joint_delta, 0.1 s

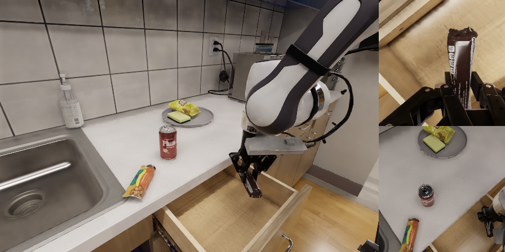R joints -4 20 -5 -134 4 153 23, 502 -79 164, -2 0 -100, 60 80 -1, 30. Camera 301 363 545, 66 -62 -42, -67 -74 2

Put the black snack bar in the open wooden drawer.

R484556518504529553489499
